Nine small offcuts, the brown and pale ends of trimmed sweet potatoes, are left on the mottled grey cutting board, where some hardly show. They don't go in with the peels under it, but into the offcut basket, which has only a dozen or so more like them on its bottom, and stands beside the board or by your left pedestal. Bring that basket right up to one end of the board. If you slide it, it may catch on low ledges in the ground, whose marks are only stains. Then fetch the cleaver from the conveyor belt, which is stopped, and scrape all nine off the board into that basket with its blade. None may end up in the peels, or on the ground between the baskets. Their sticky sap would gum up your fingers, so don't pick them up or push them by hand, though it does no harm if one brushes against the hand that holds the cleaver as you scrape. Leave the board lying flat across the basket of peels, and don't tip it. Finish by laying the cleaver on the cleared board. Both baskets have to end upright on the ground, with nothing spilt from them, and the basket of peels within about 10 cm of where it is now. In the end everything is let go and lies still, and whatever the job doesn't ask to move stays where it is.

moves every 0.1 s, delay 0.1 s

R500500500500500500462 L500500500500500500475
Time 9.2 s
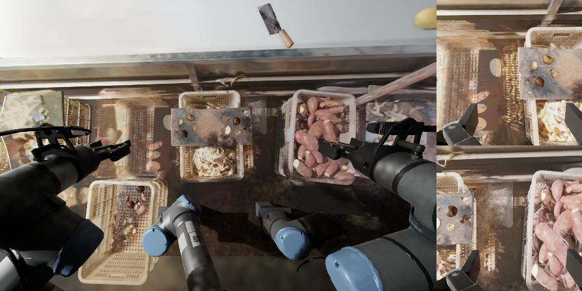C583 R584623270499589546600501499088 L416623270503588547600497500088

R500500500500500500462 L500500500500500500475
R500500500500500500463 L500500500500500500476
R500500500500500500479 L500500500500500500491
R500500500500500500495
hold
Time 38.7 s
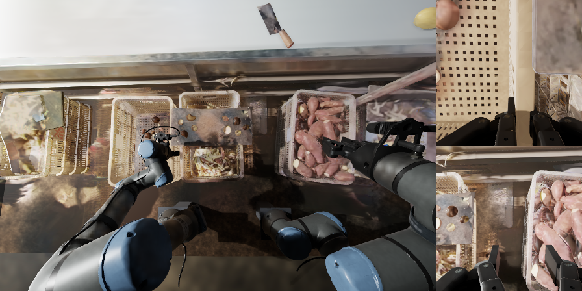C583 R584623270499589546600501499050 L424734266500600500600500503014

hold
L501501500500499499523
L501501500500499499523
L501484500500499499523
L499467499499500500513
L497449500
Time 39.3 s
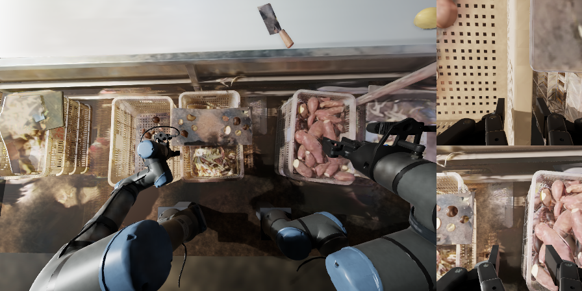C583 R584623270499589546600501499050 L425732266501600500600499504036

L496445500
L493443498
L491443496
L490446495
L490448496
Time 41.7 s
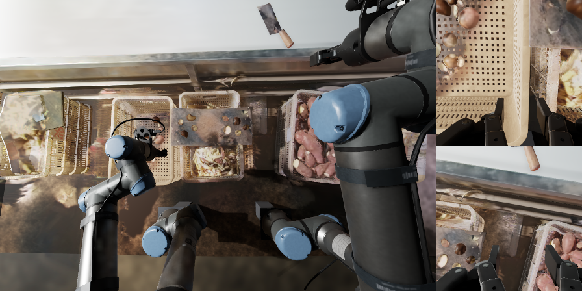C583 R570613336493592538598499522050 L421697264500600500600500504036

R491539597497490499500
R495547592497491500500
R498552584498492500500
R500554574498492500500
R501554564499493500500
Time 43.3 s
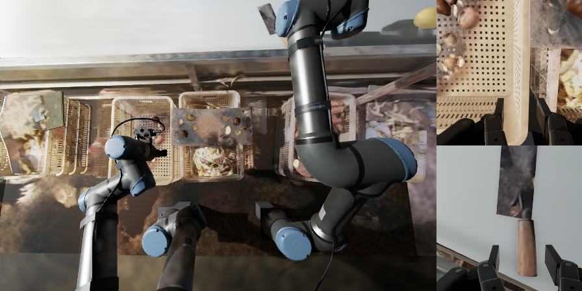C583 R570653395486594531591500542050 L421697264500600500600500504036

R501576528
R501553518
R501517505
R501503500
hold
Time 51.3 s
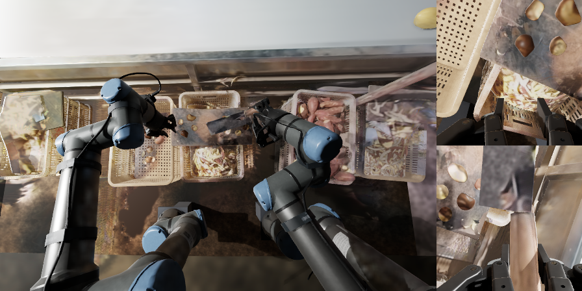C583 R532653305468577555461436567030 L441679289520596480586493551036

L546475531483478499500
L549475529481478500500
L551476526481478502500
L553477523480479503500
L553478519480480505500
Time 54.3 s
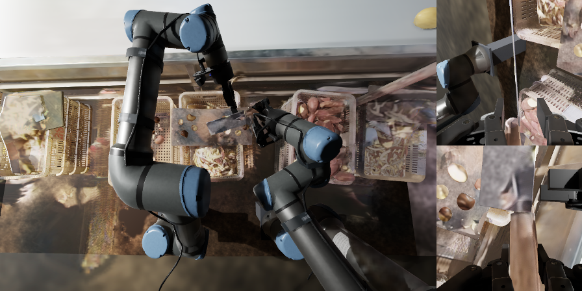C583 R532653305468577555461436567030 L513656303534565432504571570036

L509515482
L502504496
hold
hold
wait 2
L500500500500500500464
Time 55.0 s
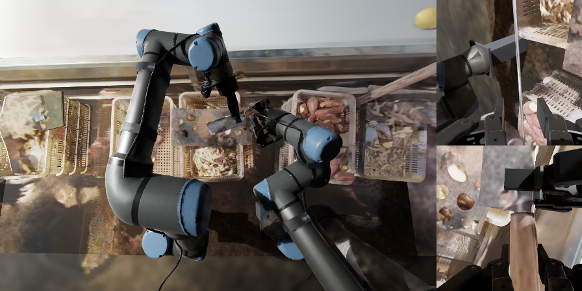C583 R532653305468577555461436567030 L516662297534565432504571570036

L500501500500500500464
L500501500500500500466
L500501500500500500481
hold
hold
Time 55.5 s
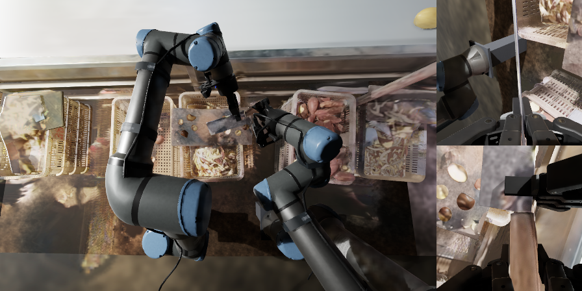C583 R532653305468577555461436567030 L516662297534565432504571570004

R500500500500500500533
R500500500500500500533
R500500500500500500533
R500501500500500500525
R500501500500500500512
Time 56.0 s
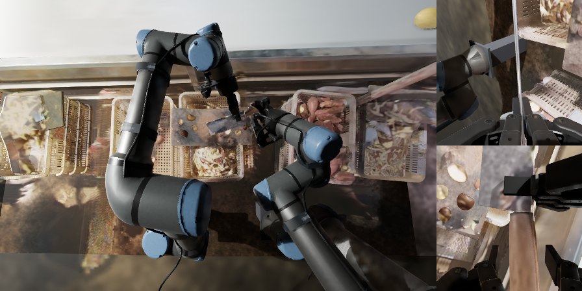C583 R532653305468577555461436567063 L516662297534565432504571570004

hold
hold
hold
R507497501500501500500
R526488505498503500500
R552474508497505500500
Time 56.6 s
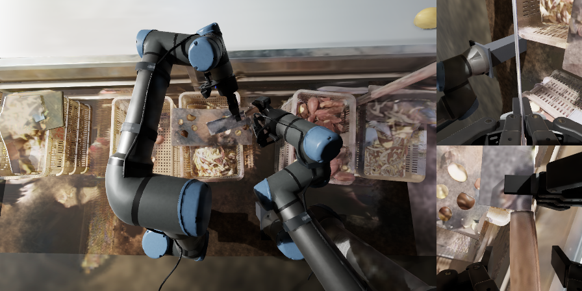C583 R535652305468578555462437567063 L516662297534565432504571570004

R576459508496506500500
R592449501495507500500
R599443491495508502500
R596442480496509503500
R585446473497508503500
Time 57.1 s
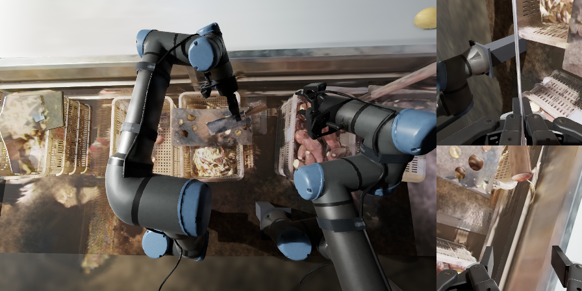C583 R570633305473581552470442575063 L516662297534565432504571570004

R566455472498507503500
R542470479499504502500
R518486490
R504495498
hold
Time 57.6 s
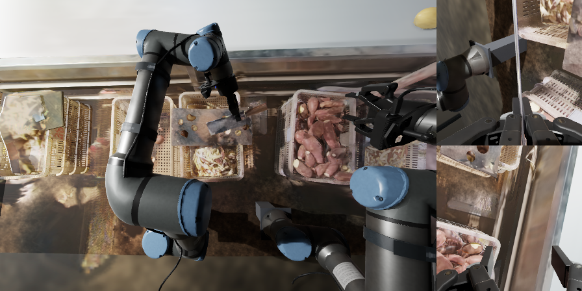C583 R592619295474582552477443579063 L516662297534565432504571570004

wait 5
L499501500501501499497
L496506500503504498497
L492512499507509497497
L487518499511513495497
L483523498515518494497
L480529498517522493497
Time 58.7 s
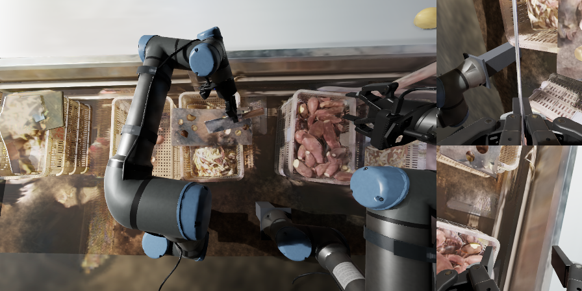C583 R592619296474581552477443579063 L512668296528571435518562576004

L476532498519526493497
L474535498520529493497
L471535498521532493497
L469536499521534495497
L467534499520535496497
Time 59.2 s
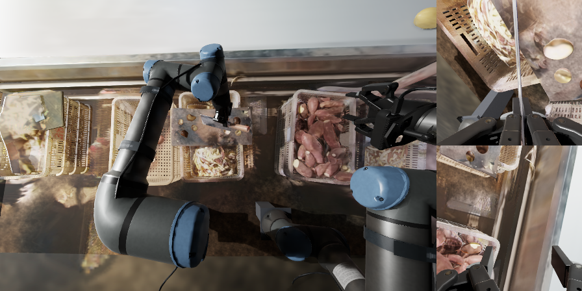C583 R592619296474581552477443579063 L501683296512585449555537575004

L467532499519536498497
L466528498518536499497
L467525497516535501497
L467521497515534503497
L469517496513532505497
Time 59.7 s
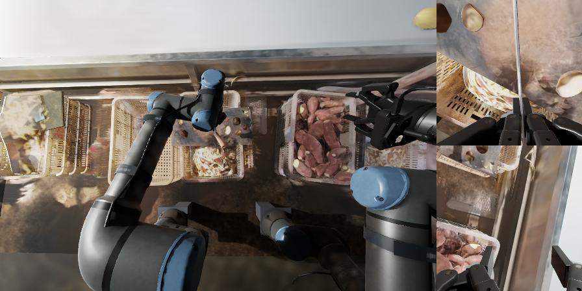C583 R592619296474581552477443579063 L486697295492596473589519541004

L471513495511529505497
L474509495509525506497
L478506495507522506497
L481503496506518505497
L486502496504513504497
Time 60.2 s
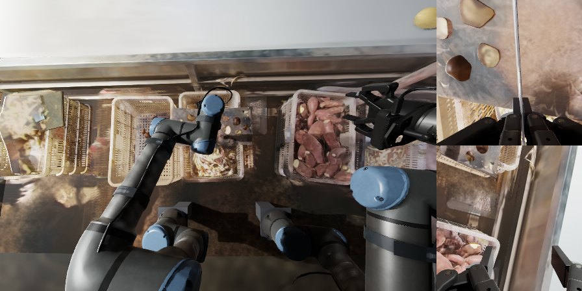C583 R592619296474581552477443579063 L473703292476597495597524502004

L492500498503507502497
L496499500502503502497
L500498501
hold
hold
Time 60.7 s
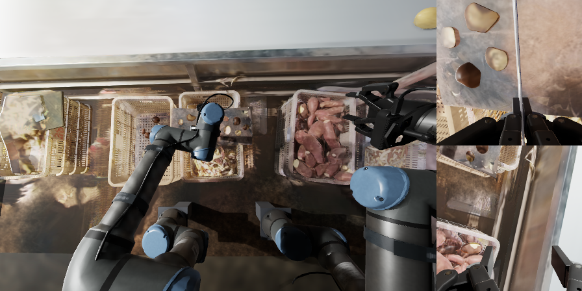C583 R592619296474581552477443579063 L471704292474596499596526496004

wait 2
L500510501499500499497
L500530500496499499497
L500540499494498500497
L499528499496499500497
L499510500
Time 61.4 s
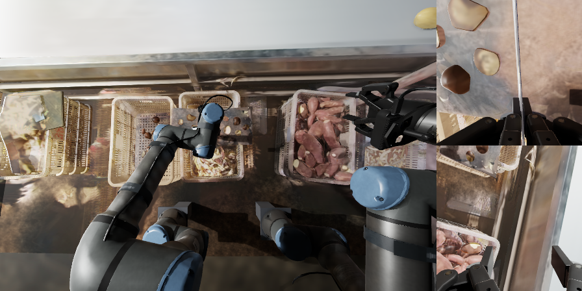C583 R592619296474581552477443579063 L471714292474596494597526496004

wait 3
L500501499
L500502499
L500503499
L500503500
L500504500
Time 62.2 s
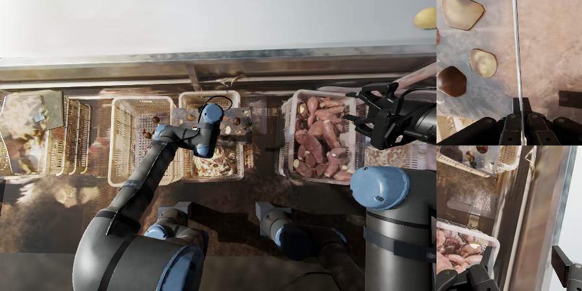C583 R592619296474581552477443579063 L471714292475597495597525496004

L500504500
L500504500
L500504500
L500504500
L500504499
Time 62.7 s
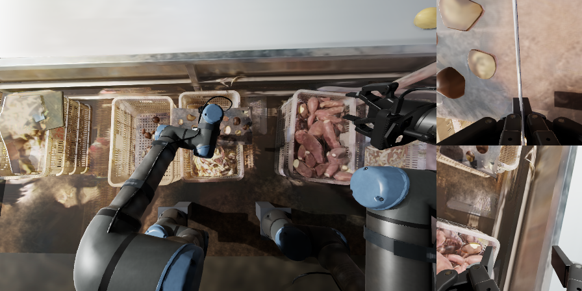C583 R592619296474581552477443579063 L471715292475597495597525496004

L500504499
L500504499
L500504500
L500504500499499501497
L500504500
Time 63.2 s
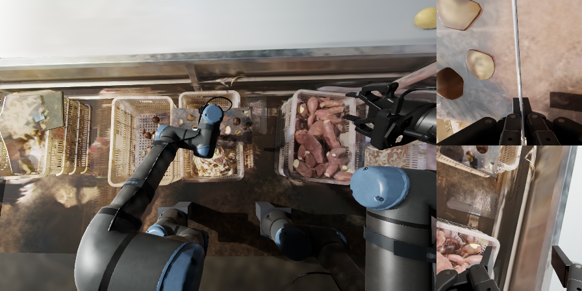C583 R592619296474581552477443579063 L471716292475597495597525496004

L500500500500500500497
L500500500
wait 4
L500498500
L500496500499500500497
L499496500
L498497501
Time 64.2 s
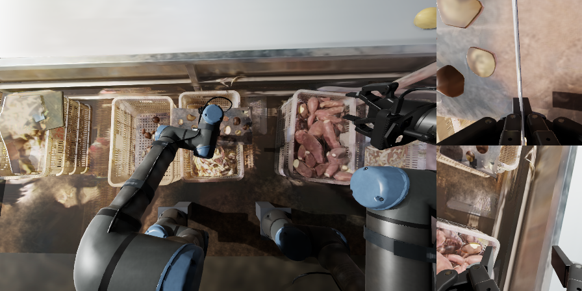C583 R592619296474581552477443579063 L471715291474596494597525496004

L492499501
L487500500
L483500500
L483500500
L489500501
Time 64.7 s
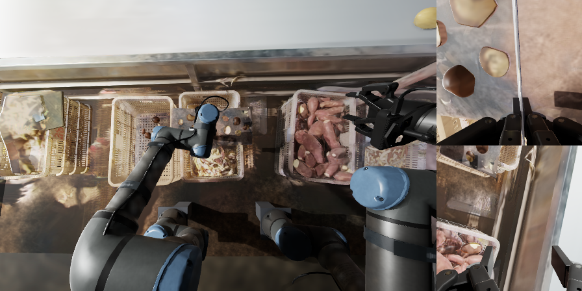C583 R592619296474581552477443579063 L466715291475597494597525496004

L489500500
L488499500
L483499500
L483499501
L483500500
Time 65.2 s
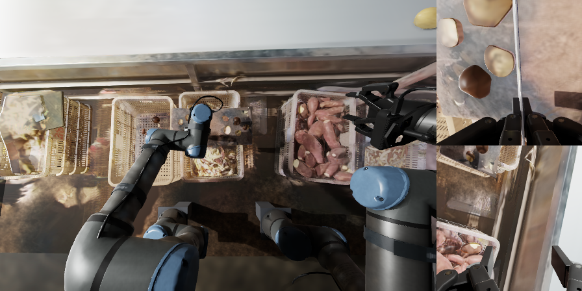C583 R592619296474581552477443579063 L460715291475597494597525496004

L483500500
L483500500
L489500501
L489500500499500500497
L488500500
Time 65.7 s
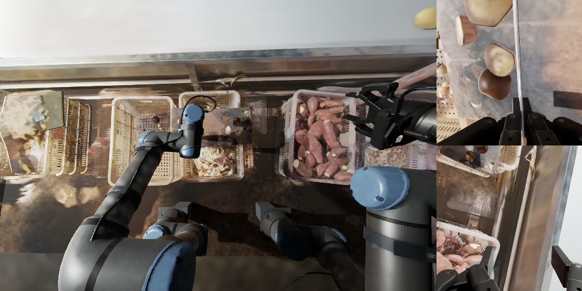C583 R592619296474581552477443579063 L453715291475597494597525496004

L483500500
L484499500
L483499500
L483500500
L483500500
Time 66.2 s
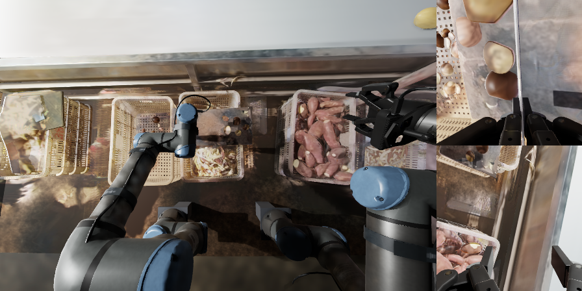C583 R592619296474581552477443579063 L447715291475596493597525496004

L488500500
L488499500
L487500500
L483500500
L483500500
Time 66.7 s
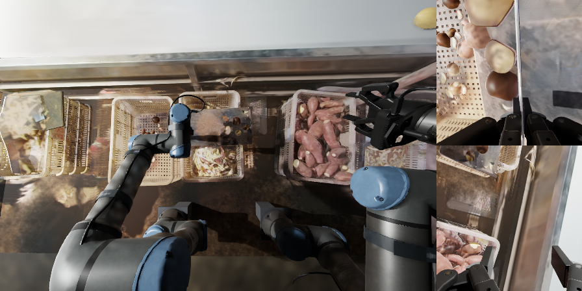C583 R592619296474581552477443579063 L440715291475596493597525496004

L483500500
L483500500
L483500500
L487499500
L487500500
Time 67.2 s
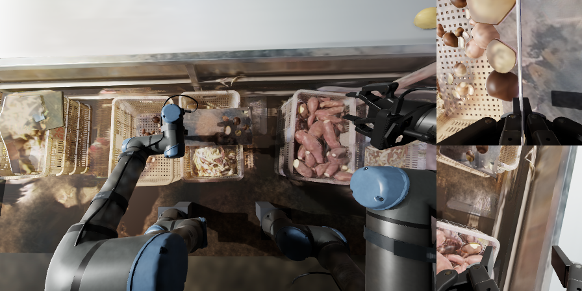C583 R592619296474581552477443579063 L433715291475596493597525496004

L486500500
L483500500
L483500500
L483500500
L483500500
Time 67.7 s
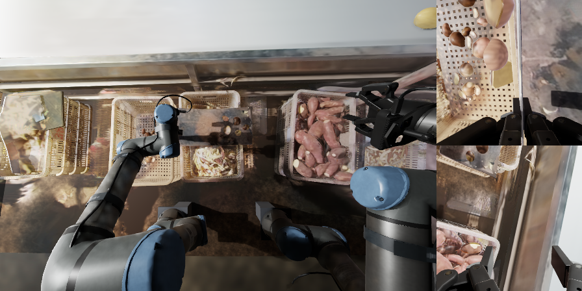C583 R592619296474581552477443579063 L426715291475596493597525496004

L483499500
L489499500
L494480500
L498461500
L497445501
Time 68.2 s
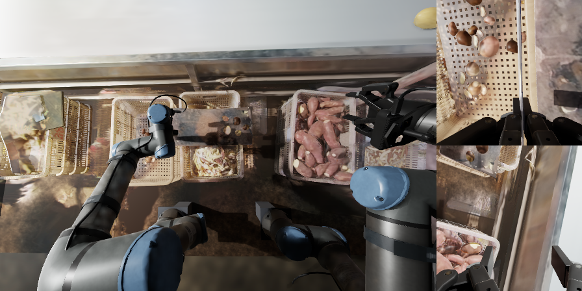C583 R592619296474581552477443579063 L421709291475596493597525496004

L496445502
L497465502
L498484502
hold
hold
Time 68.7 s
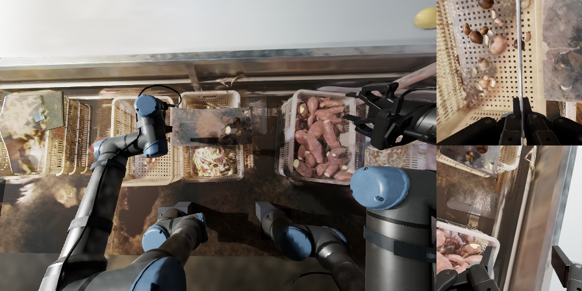C583 R592619296474581552477443579063 L420695291475596493597525496004

hold
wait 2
L506500503
L521501510501499500497
L544501519501497500497
L568503526501496499497
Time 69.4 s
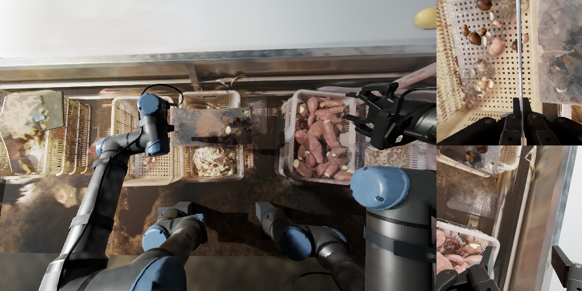C583 R592619296474581552477443579063 L424696293475596494597525497004

L589504528501496498497
L605507523500496498497
L617508516500496499497
L623509506500495500497
L622510495500495501497
